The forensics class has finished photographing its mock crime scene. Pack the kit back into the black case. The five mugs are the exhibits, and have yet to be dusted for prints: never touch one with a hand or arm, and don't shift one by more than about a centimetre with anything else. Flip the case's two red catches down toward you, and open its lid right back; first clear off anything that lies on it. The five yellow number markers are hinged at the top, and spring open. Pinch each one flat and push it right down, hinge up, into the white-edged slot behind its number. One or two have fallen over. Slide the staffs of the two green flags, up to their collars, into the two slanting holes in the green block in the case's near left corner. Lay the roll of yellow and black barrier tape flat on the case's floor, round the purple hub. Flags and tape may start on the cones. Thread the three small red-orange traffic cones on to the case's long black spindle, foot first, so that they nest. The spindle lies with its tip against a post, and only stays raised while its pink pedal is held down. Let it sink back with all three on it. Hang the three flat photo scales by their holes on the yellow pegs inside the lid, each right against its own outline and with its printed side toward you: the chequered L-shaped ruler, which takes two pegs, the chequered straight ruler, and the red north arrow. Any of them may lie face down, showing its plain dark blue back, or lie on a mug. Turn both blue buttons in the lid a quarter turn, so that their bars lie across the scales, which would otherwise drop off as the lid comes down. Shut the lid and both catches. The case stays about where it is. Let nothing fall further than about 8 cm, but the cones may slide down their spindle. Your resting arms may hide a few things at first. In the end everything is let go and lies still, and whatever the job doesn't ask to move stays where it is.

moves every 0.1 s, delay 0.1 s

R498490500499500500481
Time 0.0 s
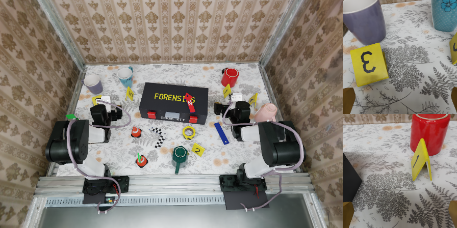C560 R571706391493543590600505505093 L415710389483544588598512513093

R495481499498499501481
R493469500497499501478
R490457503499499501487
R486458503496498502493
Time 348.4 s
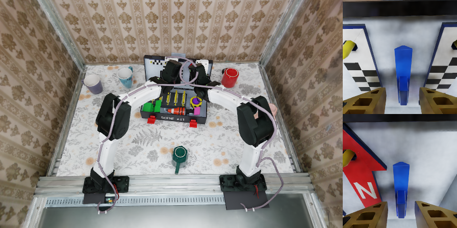C560 R535687420510553584599500488025 L501686424511554583599499487030

L500497501
L500498500
hold
R500499501501501501482 L500499500501500500477
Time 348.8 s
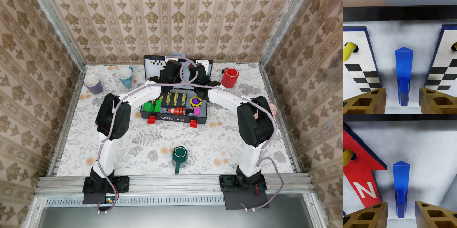C560 R535687420510553584599500488025 L501686424511554584599499487030

R500499501501501501482 L500499500501500500477
R500499501501501501492 L500500500501500500490
hold
hold
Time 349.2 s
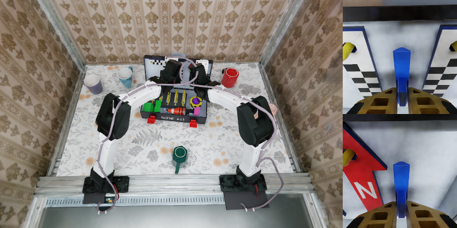C560 R535687420510553584599500488007 L501686424512554584599498487007

hold
R500499500502503507500 L499499500500497494500
R500499500503505514500 L499499500499495487500
R500499500504506521500 L499500500498494479500
R500499500504507526500 L499500500497493474500
R499499500505507529500 L499499499496493471500
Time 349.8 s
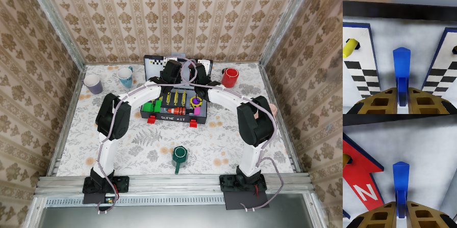C560 R535687421508553584598512482007 L501686425514552584599487492007

R499499499505507530500 L499499498495493470500
R499499498506506531500 L499499497495493470500
R499498497506506531500 L499498497494493470500
R499498497506506531500 L498498497494493470500
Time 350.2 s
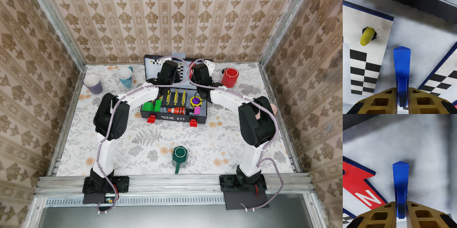C560 R535687421502551586589538476007 L501686425521549584592462500007

R499498497505506531500 L498498496494493469500
R499498497505506531500 L498498496494493469500
R500498497505506530500 L498498496494493470500
R500498497505507530500 L498498496494494470500
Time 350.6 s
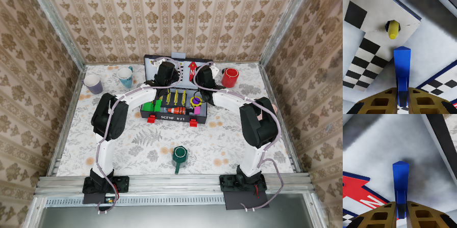C560 R535687421495547588574561471007 L502686425528545585578438508007

R500498497505507530500 L497498496494494470500
R500498496505506530500 L497498496494494471500
R501498496505506530500 L497498496494493471500
R500498496505506530500 L496498496494493471500
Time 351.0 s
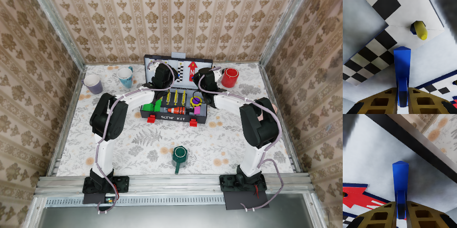C560 R535687422491542590553579469007 L502686425533539586558420515007

R501498496505506530500 L496498496494493471500
R501498496505506530500 L496498496494494471500
R501498496505506530500 L496499496494494471500
R501498496505506530500 L496499496494494471500
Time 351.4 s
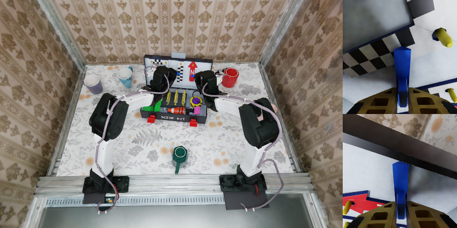C560 R535687421488535593528591469007 L502685425536532587533408520007

R501498497505506529500 L496499497494494471500
R500498497504505525500 L496499497494495476500
R501499498504504521500 L496500498495496480500
R501499499504502515500 L496500499496498486500
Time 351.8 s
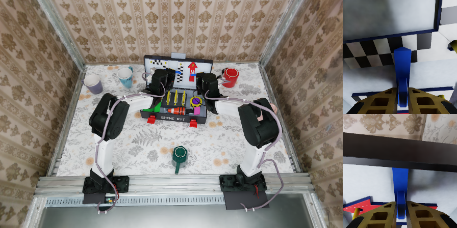C560 R535687421486531594505595470007 L502685425538527589510404525007

R501499499503501510500 L496501499497499491500
R501499499503500506500 L496501499498500494500
R501500499503500504500 L497501499498500496500
R501500499503499503500 L497501499498500496500
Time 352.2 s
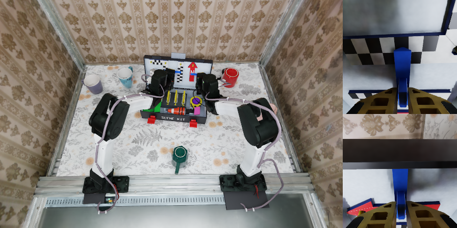C560 R535686421485529594499595470007 L502685425538526589506404526007

R501500499503499503500 L496501499499500497500
R501499499502499502500 L497501499
L497501499
L497501499
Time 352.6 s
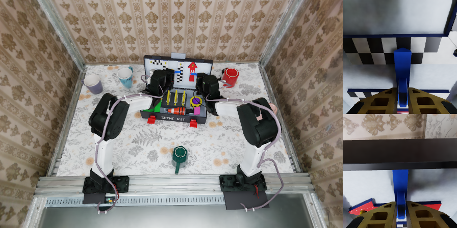C560 R535686421484527595497596472007 L502685425540525588503404527007

L497501499
L497501499
L497501499
L497501499
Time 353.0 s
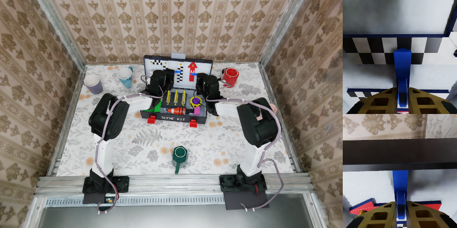C560 R535686421484527595496596472007 L502685425540525588502404526007

R501500499500501500513 L498501499499499501513
R501500499500501500513 L497501499499499501513
R500500499500500500507 L499499499499500501508
R498501498 L502496499
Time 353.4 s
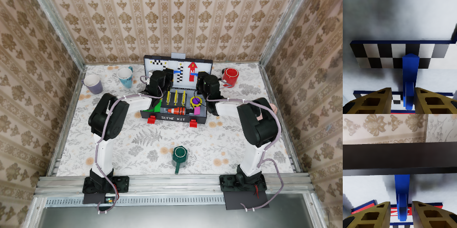C560 R535686421484526595496596473019 L501686425539526588502404528019

R498501498 L502495499
R498500498 L502495499
R498499499 L502496500
R498499499 L502496500
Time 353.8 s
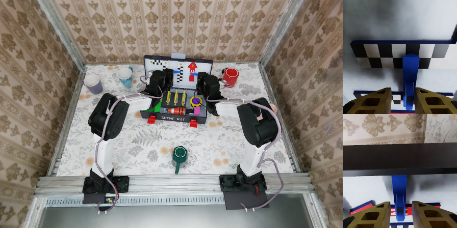C560 R536687421484527595496596472019 L500686424539527588502404528020

R497496489 L501493489
R496494479 L500490479
R494488473499500498500 L496487469502501502500
R491483471499499496500 L493485465503501504500
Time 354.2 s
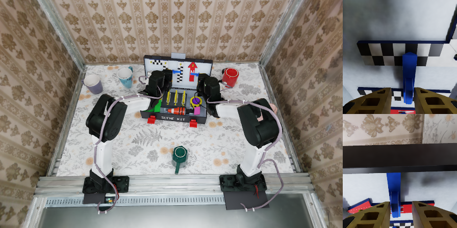C560 R536687417485527595496596472019 L498685421538529588504405530020

R488478480498498489500 L490485468503503511500
R489479487497498483500 L486484473504504517500
R489479496496498476500 L480484478504505522500
R486474503496497473500 L477489480503506526500
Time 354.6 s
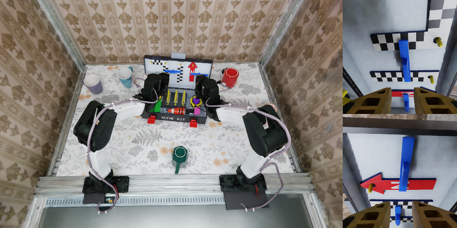C560 R531682412485530594507595471019 L493680411536532587516405529020

R486468506497497471500 L475494480502507528500
R487469505497496470500 L472498481500507529500
R488476503495496469500 L470500482499508529500
R489482502494496468500 L470500482499509529500
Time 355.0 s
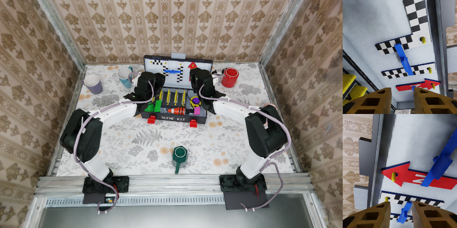C560 R526671415488531594529592473019 L485675405532541586540412527020

R489486502493495467540 L471501481498510529500
R488492503492495466540 L473502480497511529500
R488499504491495465525 L474504479497512528500
R488502504491495465505 L474503480496513527500
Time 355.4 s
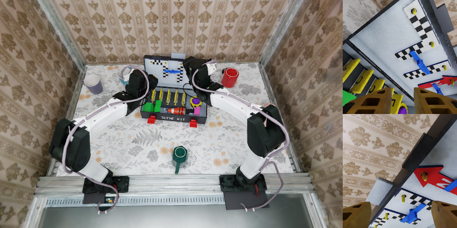C560 R522662417492534594552582475061 L475674399525551582563427526020

R489502503491494466500 L474501480497514526500
R489500502491494466500 L474501480496515526500
R489500502491494466500 L476500480496517525500
R489500502492494466500 L477500481495517524500
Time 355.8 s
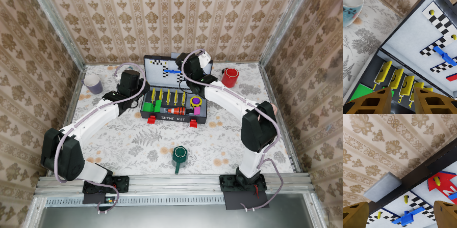C560 R517659420497539592573564476063 L464675392518561577582448523020

R489503502491494466508 L478499482495518523500
R490505502491494466508 L478497482496519522500
R490505502491493466517 L478496482496520521500
R490505501491493466513 L478495482496521520500
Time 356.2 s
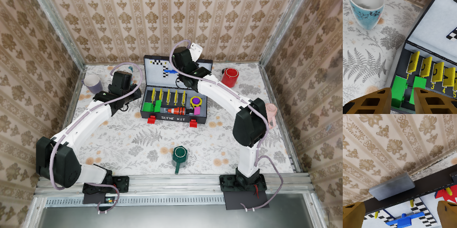C560 R512657422502542591588542479076 L454677386511571570594471515020

R491505500491493467516 L479497483495521518500
R492505499491494470510 L483497486495520516500
R495506497492495473505 L488496489496518512500
R498508496492496478500 L492495492497517509500
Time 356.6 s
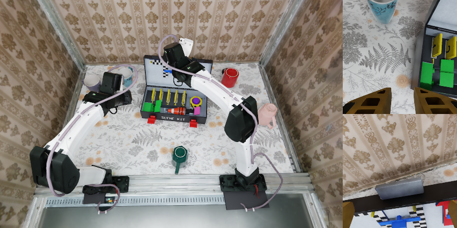C560 R508656424506544590597520484092 L445678380507578562599489503020

R500508496493497482500 L495494494498515507500
R500508497494498485500 L497493496499513505500
R499507497495498488500 L500492498500512503500
R498507497495499489500 L501491500501510502500
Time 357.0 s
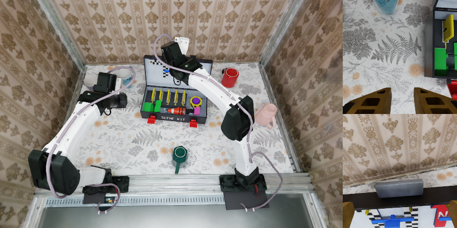C560 R508656424509545589599509486092 L441679376505582557600498494020

R498506496496499490500 L502491502502509501500
R498505496496499492500 L502490502502509500500
R499506496496499493500 L501490502502508500500
R499506496496500493500 L502491503502508500500
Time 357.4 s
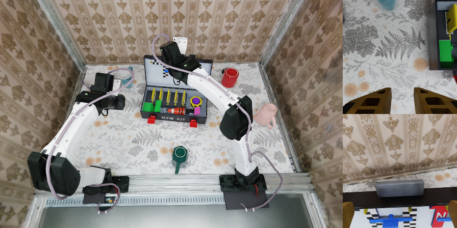C560 R508656424509546589599506487092 L438679374505584555599501489020

R499505496497500494500 L505490505502507499500
R500505496497500495500 L507490506503506498500
R501505497497500496500 L508490507503504497500
R501504499 L508491507503504497500
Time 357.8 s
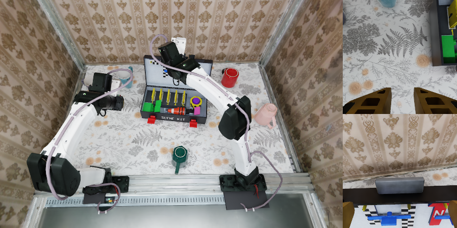C560 R508657423511547587599501487092 L438679374505584554599503487020

R501502500 L508491508503504497500
L507492507503503497500
L505496506502502498500
L503499504
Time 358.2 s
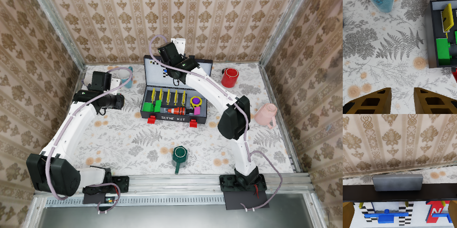C560 R508658423512548587599500487092 L439677374508583555599501484020

L502500504
L501500504
L500500504
L500500504
L500500504
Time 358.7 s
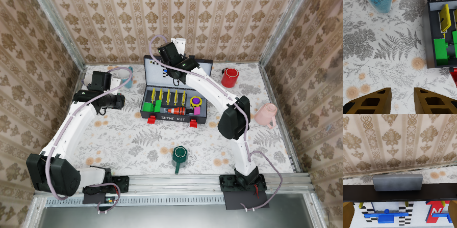C560 R508658423512548587599500487092 L440677375509583555599500483020

L500501503
L500501502
hold
hold
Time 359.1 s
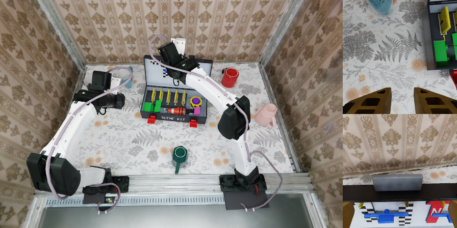C560 R508658423512548587599500487092 L440677375509582556599500483020

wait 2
R500503508
R500507516501499501500
R500510522
R499512523
R500509523
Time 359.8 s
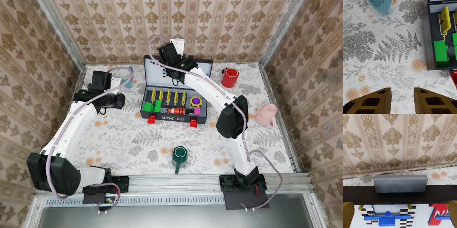C560 R507661426513548587599498487092 L440677376509582556599500483020

R500503518501498502500
R498499515502497503500
R498499513502497503500
R498501514501497503500
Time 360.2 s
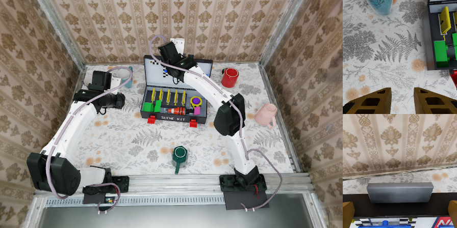C560 R508663429512548587599498487092 L440677376509582556599500483020

R499503515501498502500
R499503513
R499504512
R499503512501498502500
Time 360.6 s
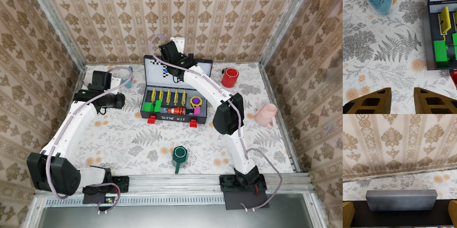C560 R508664432512548587599498487092 L440677376509582556599500483020

R499501511501498502500
R500501509501498502500
R499500508501498502500
R498499507501498502500
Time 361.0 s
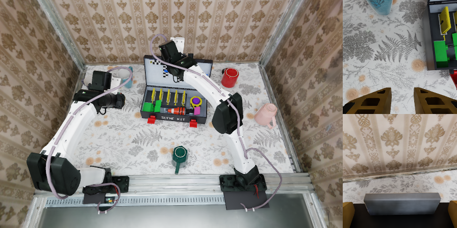C560 R508665433512548587599498487092 L440677376509582556599500483020

R498499507501498502500
R499500507501498502500
R499500506
R499501504
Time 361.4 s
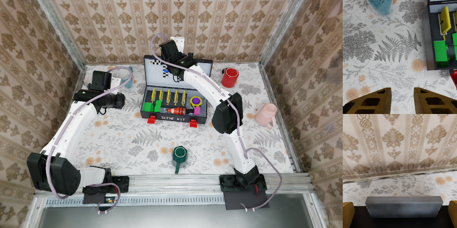C560 R508664434511548587599499488092 L440677376509582556599500483020

R499501502
hold
hold
hold
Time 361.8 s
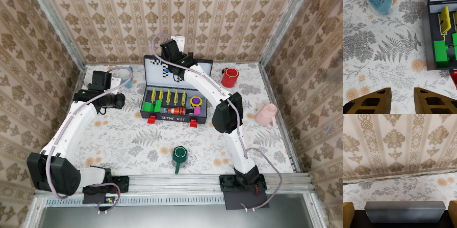C560 R508664435510548587599500489092 L440677376509582556599500483020

R500500499500500500474
R500501499500500500474
R500501499500500500487
hold
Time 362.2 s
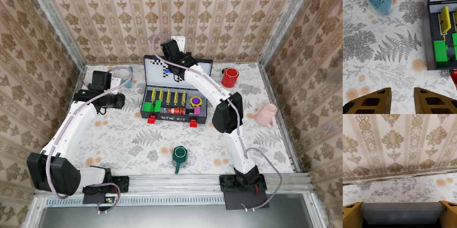C560 R508664435511548587599500488070 L440677376509582556599500483020

R498500499
hold
R498499494499500501500
R497498489
R497496484497500501500
R498495480496500501500
R497495474496500501500
R497494469495500501500
R497493465494500501500
R496494463493500501500
